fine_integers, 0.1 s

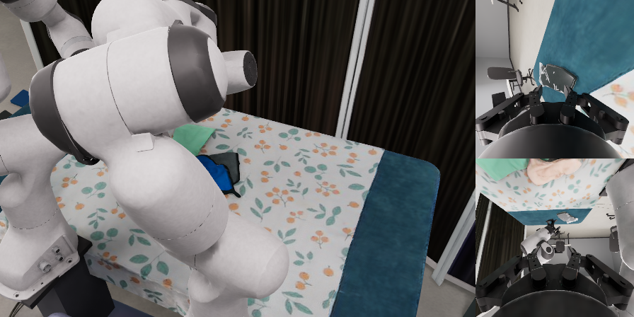R 326 151 325, -1 91 -42, -100 0 1, 59. L 297 522 108, -56 53 -64, 46 -45 -77, 50. Camera -383 -504 938, 65 36 -67, 48 -88 -1
32609,15124,32458,-15196,15287,9815,5883,29673,52186,10785,-21177,-8971,4307,4978

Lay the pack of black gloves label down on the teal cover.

32610,15129,32484,-15186,15299,9817,5893,28612,51765,14330,-22101,-9145,3814,5480
